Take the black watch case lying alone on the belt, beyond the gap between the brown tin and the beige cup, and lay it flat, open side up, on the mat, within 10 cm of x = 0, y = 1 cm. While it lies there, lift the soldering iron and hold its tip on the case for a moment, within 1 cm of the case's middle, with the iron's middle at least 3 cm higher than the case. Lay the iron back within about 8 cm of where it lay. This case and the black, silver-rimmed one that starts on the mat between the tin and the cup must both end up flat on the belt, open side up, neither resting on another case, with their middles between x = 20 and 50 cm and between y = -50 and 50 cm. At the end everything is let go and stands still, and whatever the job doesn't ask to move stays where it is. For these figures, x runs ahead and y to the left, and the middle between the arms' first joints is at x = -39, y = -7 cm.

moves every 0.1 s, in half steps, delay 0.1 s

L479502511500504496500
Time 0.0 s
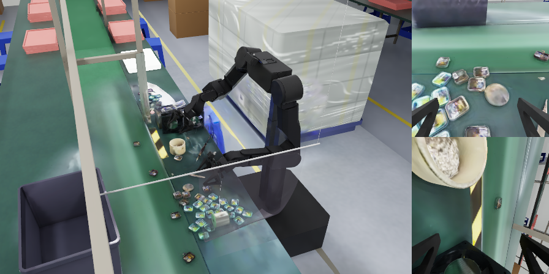C535 R454785686427562470442422478099e519756771 L493786579414539467465501594099e608781611

L458506521501506492500
L421504539499518485500
L401510553500526477500
L393512558500532470495
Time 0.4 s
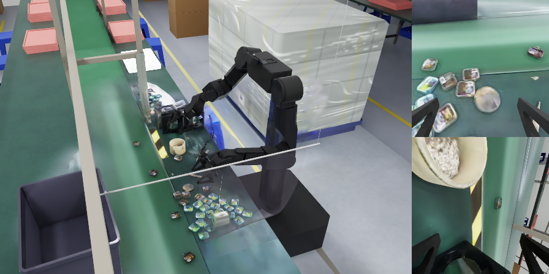C535 R454785686427562470442422478099e519756771 L482788586416549477475504597099e597781607

L394514556500536466495
L394516555501538464493
L398518550501538462500
L398520550501538462493
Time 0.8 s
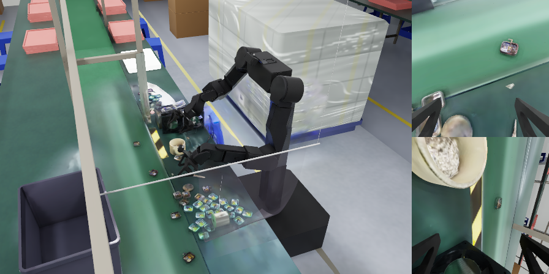C535 R454785686427562470442422478099e519756771 L464789596426567495500507600091e575777600

L397522553501536462495
L400528557502530465495
L408534553502526471500
L432548541502518477500
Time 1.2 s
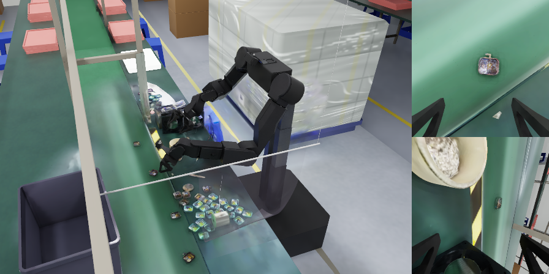C535 R454785686427562470442422478099e519756771 L441791608445583512527504596083e547763595

L451560529503510482500
L472558517500504487500
L487556512499502491500
L495530509
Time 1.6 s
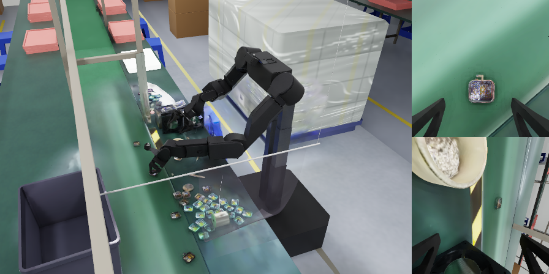C535 R454785686427562470442422478099e519756771 L433800611451586515531501595083e535754596

L500514504
L499502504
L498498506
L499500504
L496498505
L498498506
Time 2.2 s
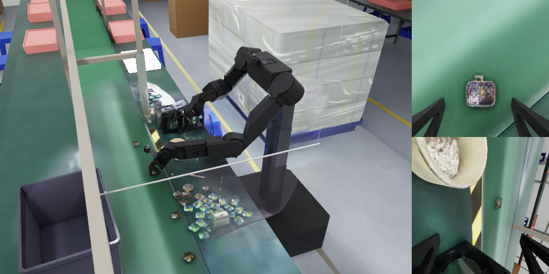C535 R454785686427562470442422478099e519756771 L434801611452587515531500595083e534754597

L499500504
hold
hold
hold
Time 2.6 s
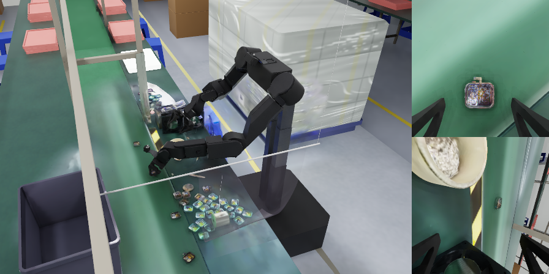C535 R454785686427562470442422478099e519756771 L433801612452586515531500595083e534753597

L497508501500500500483
L495514502500500500483
L496518505501502498491
L498518506
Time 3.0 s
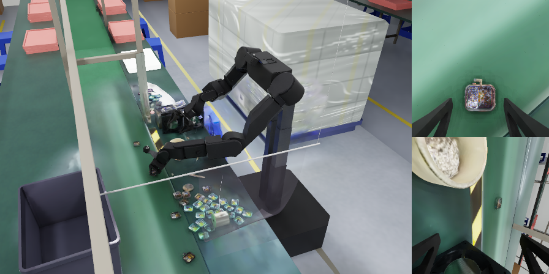C535 R454785686427562470442422478099e519756771 L432803612452586516532500595065e533753597

L499516502
L499516502
L499516502
L499510502
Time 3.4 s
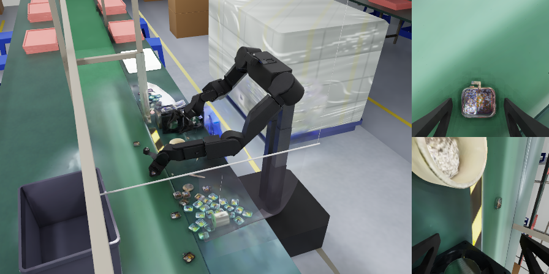C535 R454785686427562470442422478099e519756771 L432806613452586516532500595065e532751597

L499506502
Le496492494
hold
L500500494
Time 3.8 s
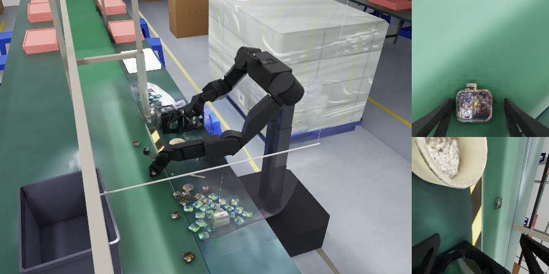C535 R454785686427562470442422478099e519756771 L432807615453586517534500594065e531751598

L501500485
L500500489
L502500490
L500500494
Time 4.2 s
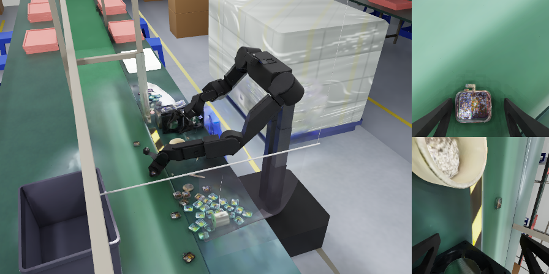C535 R454785686427562470442422478099e519756771 L432807614453587516533500594065e531750597

hold
hold
hold
hold
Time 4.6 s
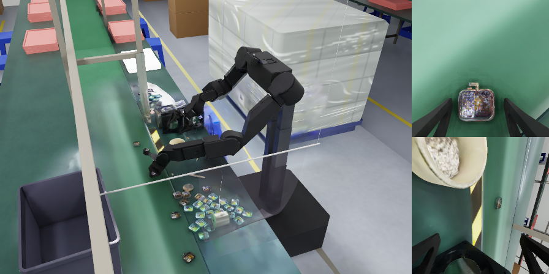C535 R454785686427562470442422478099e519756771 L432807613453587516533500595065e531750597

hold
L500498500500500500465
L500498500500500500465
L500486500500500500478
L500478500500500500489
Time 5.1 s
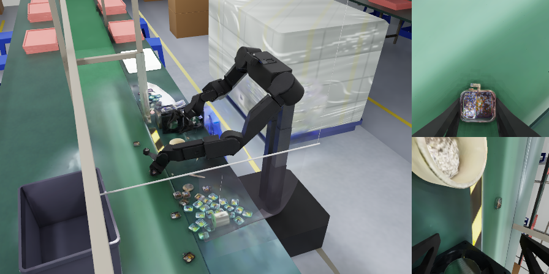C535 R454785686427562470442422478099e519756771 L433807613454587516532500595042e531751597

L505454504499500502489
L514444509499500502489
L507458509502500505490
L504486508
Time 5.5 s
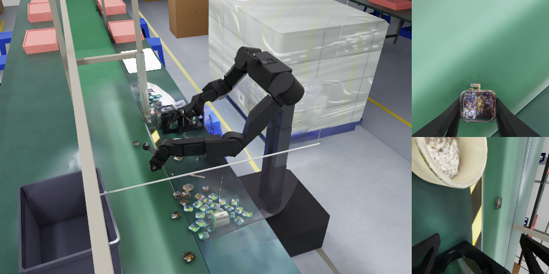C535 R454785686427562470442422478099e519756771 L433797614452587515533501594042e533752596

L504502501
L506506500
L506506500
L504506501
L504504501
L502502501
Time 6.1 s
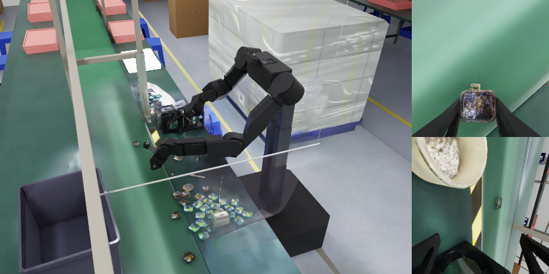C535 R454785686427562470442422478099e519757771 L433797614453587516532501595042e534754596

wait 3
R520502486494502493492 L517500506
R538502473490504488492 L534500513500496500490
R560504452478506473483 L558500522499486502490
R577504441467508462488 L571496528499480504490
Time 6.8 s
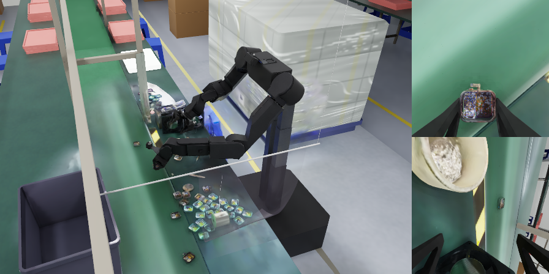C535 R459786683433567469433427485086e522759769 L440799615454588513527500596042e541760599

R571502447465510461483 L580488536500478506490
R563504457467512462491 L582482539500474506490
R555506461467512462485 L579476544501472509490
R556508459465512461491 L578476555504474508490e572542542
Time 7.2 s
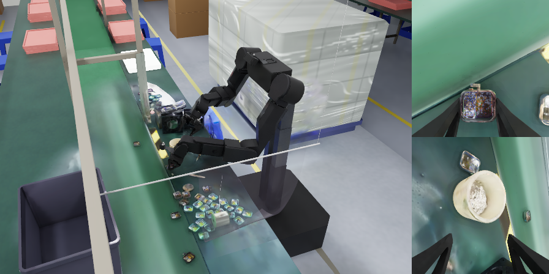C535 R472787673450575456415447506064e529767762 L458800619452588502507502600042e557772605

R556516463468512460490 L572484548502478507490e562532529
R556520463468512460495 L566492540496486505490
R559530462469512458500 L554512527499488502490
R560540460469514457500 L540526525501494503490
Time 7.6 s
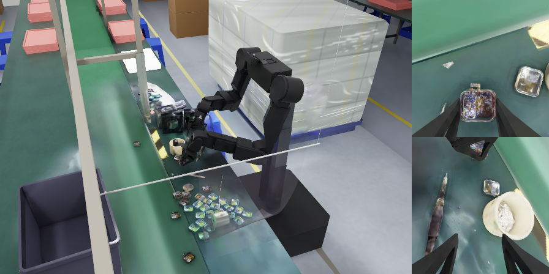C535 R483789665467574441406475522053e538773758 L472800625451587496492501600042e569778611

R555550467477512464500 L518528520e520504499
R549552471481508471500 L507526515e506500489
R536544479490504481500 L500522506
R526538486496504488500 L501520498
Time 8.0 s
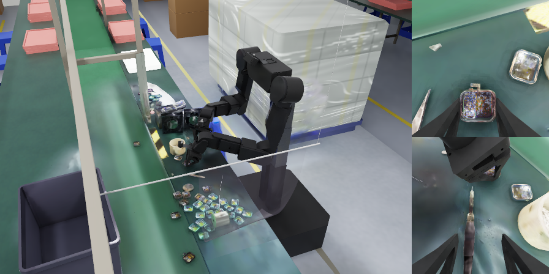C535 R492797659477570433404497529053e547776754 L475805628449586496492500600042e573780612

R516520491 L498512499
R511514498 L497508501
R506510500 L497506501
R504508500 L497504501
